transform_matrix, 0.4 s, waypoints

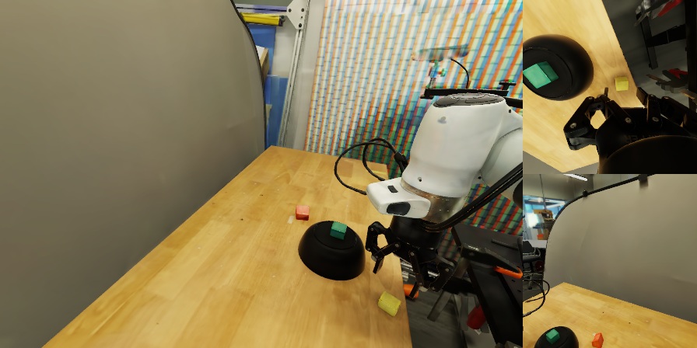R 364 53 76, 0 1 -100, -92 39 0, 61. Camera 459 462 463, 40 -80 -45, -89 -46 3
matrix: -0.386 -0.923 0.000 0.364 -0.922 0.386 0.012 0.053 -0.011 0.005 -1.000 0.076; gripper: 0.061

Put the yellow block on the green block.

matrix: -0.323 -0.946 0.003 0.357 -0.946 0.323 0.004 0.057 -0.005 -0.002 -1.000 0.061
